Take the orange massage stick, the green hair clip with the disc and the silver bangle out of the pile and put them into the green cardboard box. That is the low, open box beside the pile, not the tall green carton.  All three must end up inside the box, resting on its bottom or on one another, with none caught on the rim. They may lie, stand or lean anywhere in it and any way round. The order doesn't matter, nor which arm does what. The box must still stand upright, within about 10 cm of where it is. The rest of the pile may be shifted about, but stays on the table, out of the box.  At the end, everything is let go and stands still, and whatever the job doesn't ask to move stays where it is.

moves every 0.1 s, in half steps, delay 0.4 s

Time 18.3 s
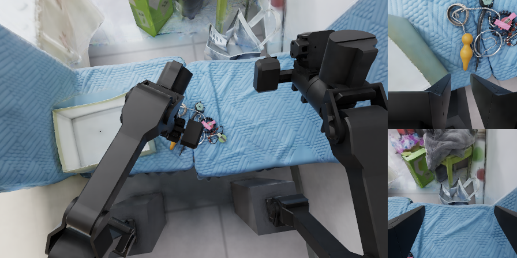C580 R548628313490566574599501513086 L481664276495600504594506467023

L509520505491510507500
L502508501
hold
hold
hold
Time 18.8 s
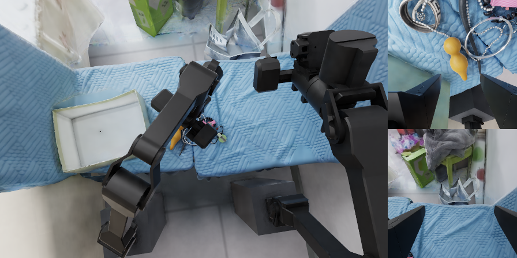C580 R548628313490566574599501513086 L488683278473594477575505434047

hold
L495518496500502500494
L490536492500504500494
L487546489
L487544489
L491532490
L494522493
L499510497501502498476
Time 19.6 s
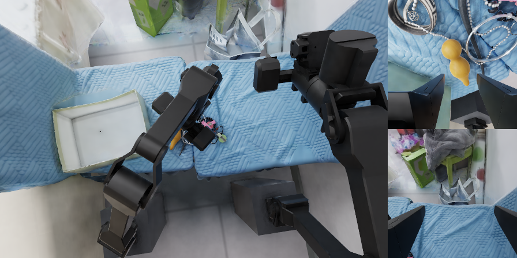C580 R548628313490566574599501513086 L486688277472593477574506433040

L498504499500502500476
L500498500500500500489
L500498500500500500492
L500500500500500500492
L500500500500500500492
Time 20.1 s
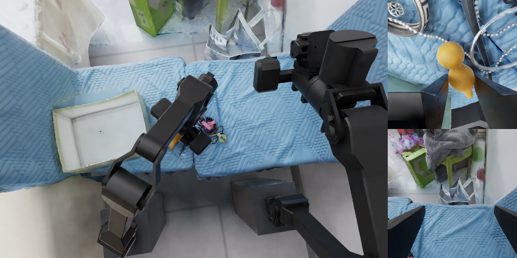C580 R548628313490566574599501513086 L485694275472593477574505433029

L505482504
L512466509
L512444513503498499490
L512432513503496497490
L511408510524478481490
L508388507544462467490
L504394506548458467490
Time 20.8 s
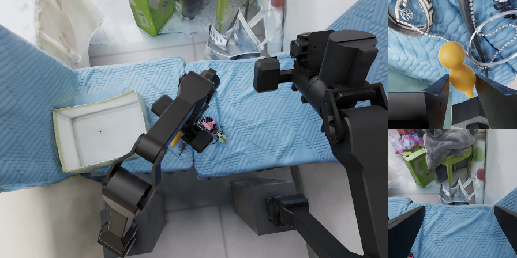C580 R548628313490566574599501513086 L486689276472593478573506432026

L501408503540464472490
L502452501520482486490
L502484501507494494490
hold
hold
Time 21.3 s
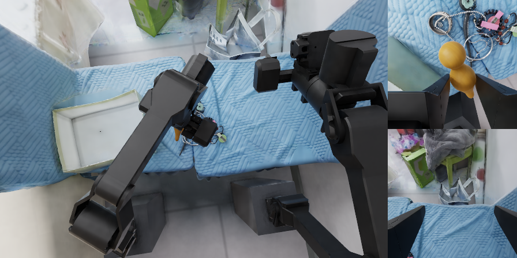C580 R548628313490566574599501513086 L488666279493600500588506453026

hold
hold
L475496497501492496490
L450492497505484493490
L411490493507470486490
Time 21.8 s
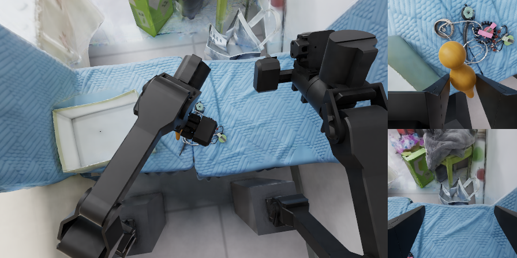C580 R548628313490566574599501513086 L489662279497600506591505459026

L386488490509460480490
L372488489511454476490
L372492489511452476490
L380508490512446473490
L384522491514440469490
L417556495508464479490
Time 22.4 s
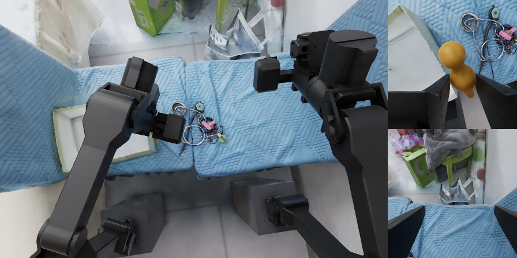C580 R548628313490566574599501513086 L470659278506599512598496481026

L444580496503488492490
L472598496
L484602498
L496596500
L498588499
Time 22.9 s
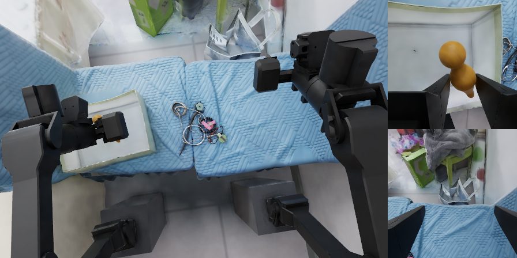C580 R548628313490566574599501513086 L443665276519595525595476519026

L498562499
L501544498
L500518500500500500516
L500506500500500500516
L499500502500500500511
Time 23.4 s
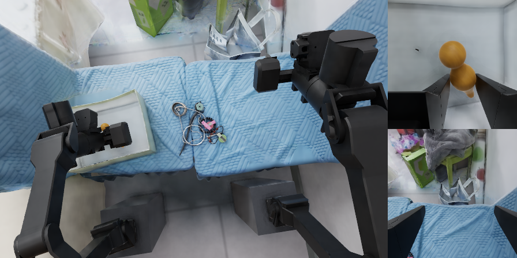C580 R548628313490566574599501513086 L440688275519595525595476519026

hold
hold
hold
hold
hold
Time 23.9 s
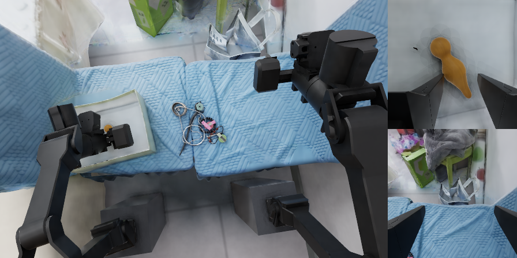C580 R548628313490566574599501513086 L440692275519595525595476519041

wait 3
L500474500
L500448500
L506412500
L516388497
L539386497499510504500
L562398495497518508500
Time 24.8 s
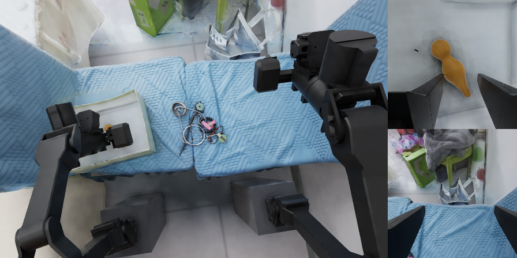C580 R548628313490566574599501513086 L440689276519595525595476519041

L590436493494544515484
L608466491492562521484
L620500493492570523486
L624518492492568523494
L622540492491560520495
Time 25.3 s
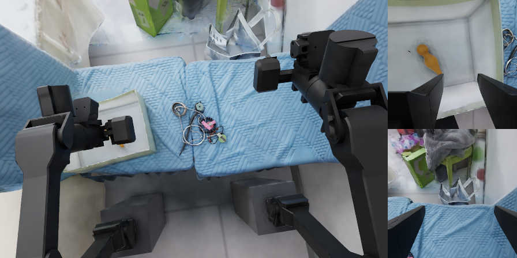C580 R548628313490566574599501513086 L450664276518596522598480508035

L618550492493554519500
L609562493494548517500
L604566496494546515500
L587562496495540513500
L573554497496534511500
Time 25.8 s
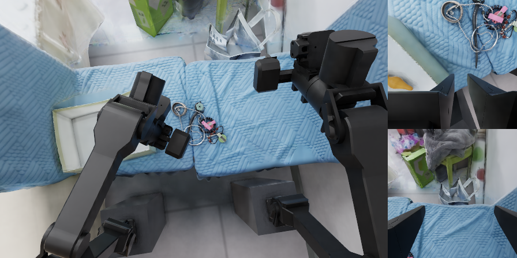C580 R548628313490566574599501513086 L479667273509599507589495455015

L548538498497524508500
L532526499498516506500
L513512500499506504500
L502504501
hold
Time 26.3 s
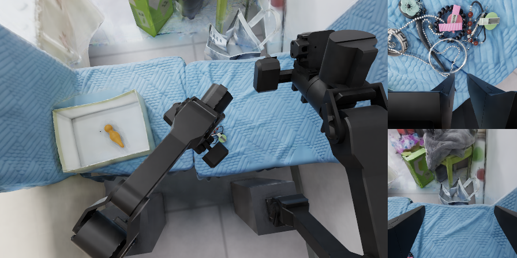C580 R548628313490566574599501513086 L501682271499600501568501427015

hold
hold
hold
L501518498
L504538495
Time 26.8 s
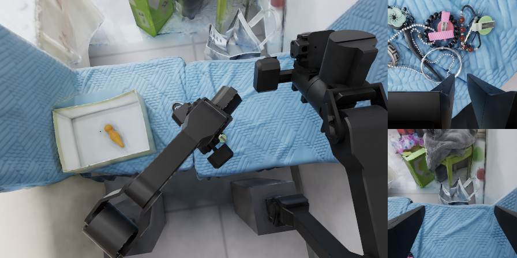C580 R548628313490566574599501513086 L504685271497600500564502424015

L504546495
L503544499
L500532500
L500522500
L500510500500500500485
L500504500500500500485
hold
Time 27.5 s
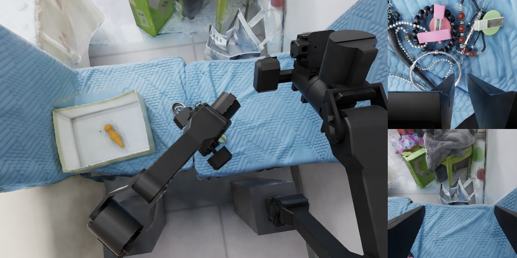C580 R548628313490566574599501513086 L504693270497600500564502423015

hold
hold
L500480500
L500462500
L484436503
L465420502
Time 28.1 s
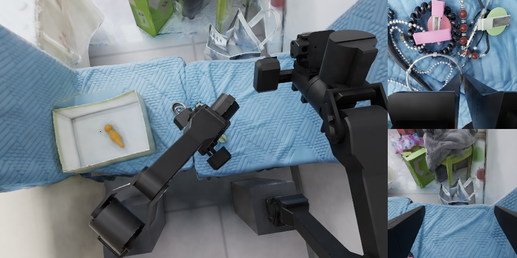C580 R548628313490566574599501513086 L504695270497600500564502423003

L443432505
L432454505
L456480503
L487492501
hold
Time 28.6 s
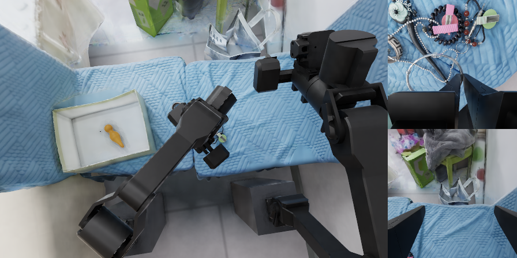C580 R548628313490566574599501513086 L499682271497600500565502424003

hold
hold
L496472500505484504497
L491446501512468509497
L449430498517446517497
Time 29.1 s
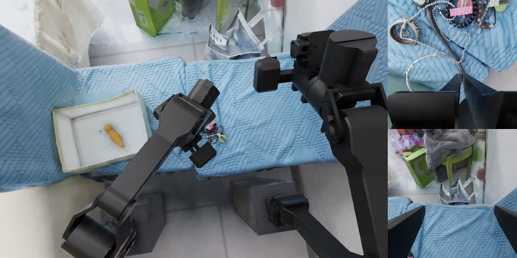C580 R548628313490566574599501513086 L492678272497600500564502423003

L413428500520432520497
L379450500518434520497
L366472500517442517497
L358492499515446516497
L358496497517444517497
L360510498517442519497
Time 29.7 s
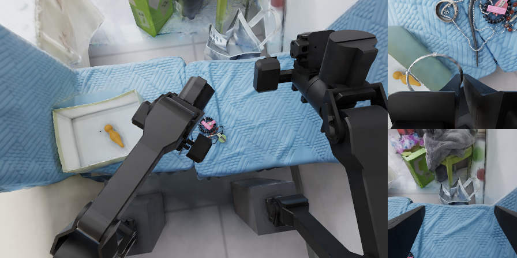C580 R548628313490566574599501513086 L481665272483598509587519455003

L360518498518438520497
L382544497515446516497
L401566496514456514497
L435590497506476507497
L458600499501492503497
